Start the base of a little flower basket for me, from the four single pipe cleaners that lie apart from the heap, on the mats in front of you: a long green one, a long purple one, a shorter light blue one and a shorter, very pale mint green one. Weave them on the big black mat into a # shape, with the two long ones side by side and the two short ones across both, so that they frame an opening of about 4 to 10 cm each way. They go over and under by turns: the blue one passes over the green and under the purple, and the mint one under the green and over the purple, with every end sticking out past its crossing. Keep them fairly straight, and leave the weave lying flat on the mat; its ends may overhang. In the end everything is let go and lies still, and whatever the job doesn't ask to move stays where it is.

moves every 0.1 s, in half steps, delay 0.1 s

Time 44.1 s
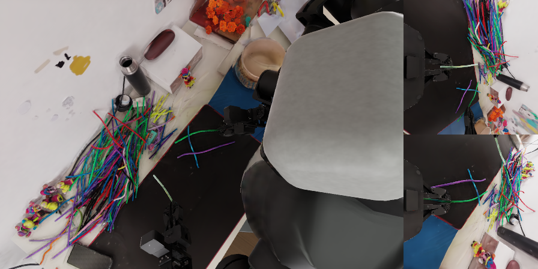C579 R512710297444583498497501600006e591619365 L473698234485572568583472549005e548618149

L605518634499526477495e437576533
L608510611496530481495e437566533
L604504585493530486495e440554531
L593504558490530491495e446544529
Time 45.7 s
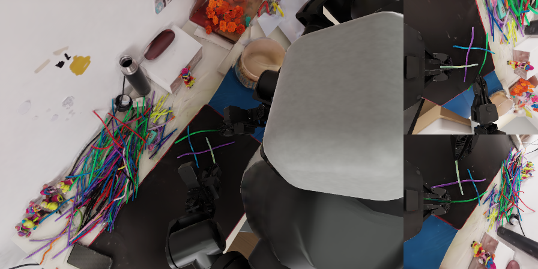C579 R512710297444583498497501600006e591619365 L509703265523578558588458523005e527640160

L493512523
L495508521
L495506521
L496506520
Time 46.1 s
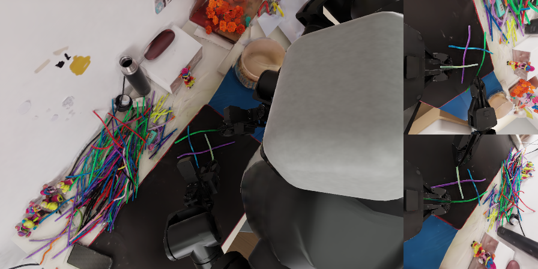C579 R512710297444583498497501600006e591619365 L508706269523578558588458523005e525643164

L496506520502500500495e485504505
L494504517e484502500
L493506511502500500495
L495504511
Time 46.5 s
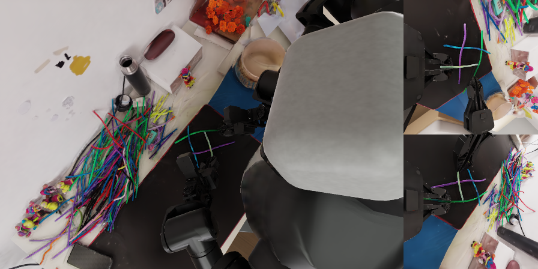C579 R512710297444583498497501600006e591619365 L507706272522578559588458522005e522644166

L498504510
L497502512
L498502510502498500495
L498502510e489498495
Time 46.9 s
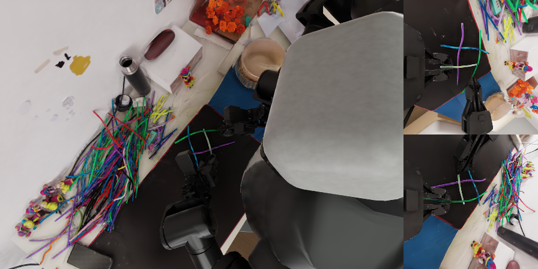C579 R512710297444583498497501600006e591619365 L506707274522577560588458522005e521645167

L500504508e485498495
L497506505
L496502507502502500495
L498502508
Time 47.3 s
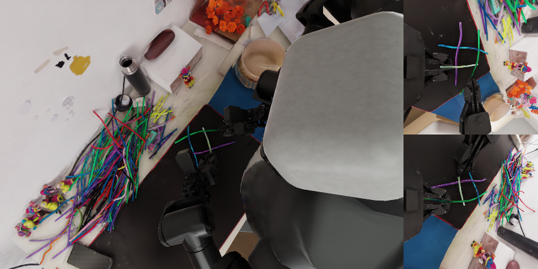C579 R512710297444583498497501600006e591619365 L506708276522577560588458522005e519645167

L498502508
L498502508
L498502510502498500495
L500502508
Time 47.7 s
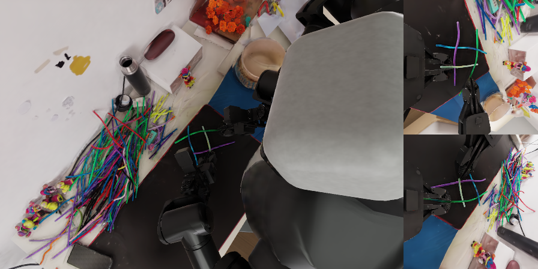C579 R512710297444583498497501600006e591619365 L505708277521577561588459521005e518645167

L500502508e486498497
L501502506e485496495
L496502501
hold
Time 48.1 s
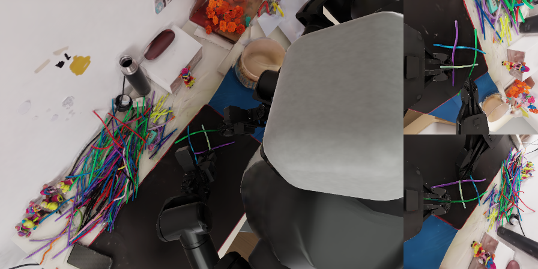C579 R512710297444583498497501600006e591619365 L505708278521577561588458522005e516645167

hold
hold
R500506500501500496500 L502502500504500499495
R500512500501500494500 L502504500
R497516503503500495500 L504510493502502500495
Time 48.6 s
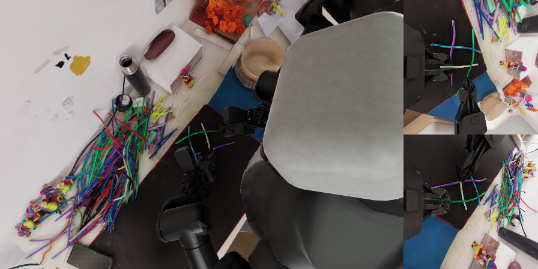C579 R513711297446584498497501600006e590620365 L505709278521576562588458521005e516645166

R499516506503502495500 L502506498506502499495
R499510504503500497519 L505504497504500499519
R499504504500500498519 L504502499500500500519
R499500504500500500514 L502500500500500500516
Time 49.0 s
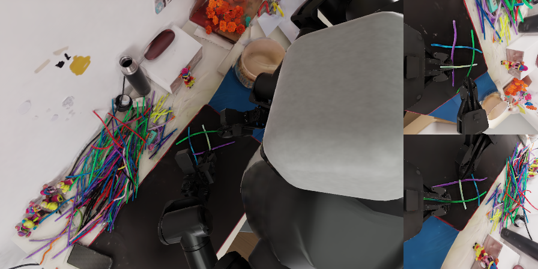C579 R513713297448586499497499600015e588621364 L505709278522574563588457520012e515643164

R497500503500500500505 L499498504502500500507
R499500506 L499496506
R499500506
R501502504
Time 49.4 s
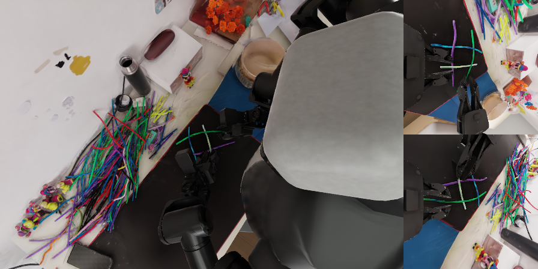C579 R512713297448586499497500600024e588620364 L505709278521574564588458520023e515643164

hold
R500478500 L490478498
R500452500 L480456496
R511428505500500502527 L478432489502498502526
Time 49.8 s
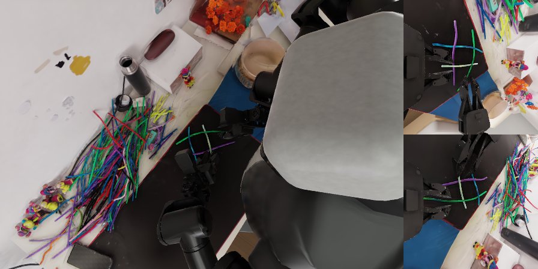C579 R513710297449586499497500600024e589619365 L505707277523574563588457519023e515643164

R526418510502500502527 L484420478502498502526
R548416515500500500539 L490414463502498500540e503484476
R560414518500500500527 L486416452502498502528e503478470
R538450513500500500516 L482456463499498506517
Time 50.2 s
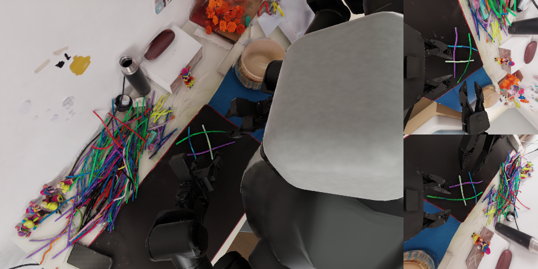C579 R522692301449586500497499600065e597610369 L504688270523573564588456519064e516642162

R512484501498500500506 L486488489499498504506
hold
hold
hold
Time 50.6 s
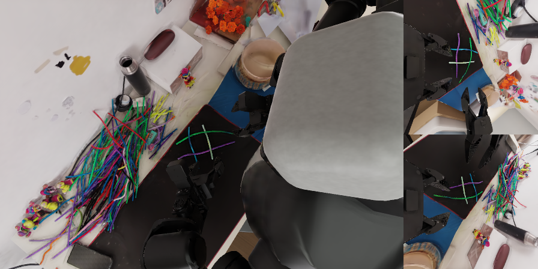C579 R523690301449586499498499600070e601605369 L503687269522574564588457519069e517641161

hold
hold
hold
hold
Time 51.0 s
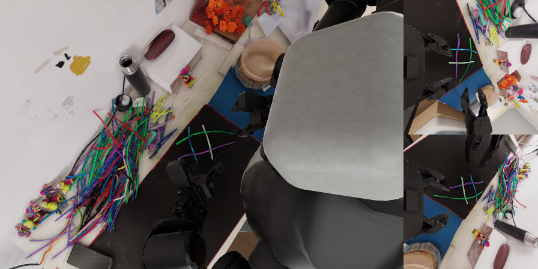C579 R523690301449586499497499600070e601605369 L503687269522574564588457520069e517641161

hold
hold
hold
hold
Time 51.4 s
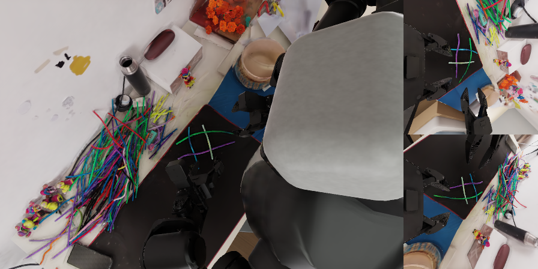C579 R523690301449586499497500600070e601605369 L503687269522574564588457520069e517641161

hold
hold
hold
hold
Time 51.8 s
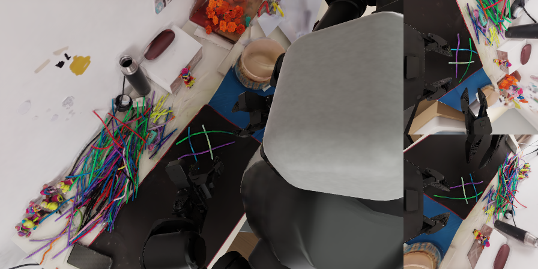C579 R523690301449586499497500600070e601605369 L503687269522574564588457520069e517641161

done
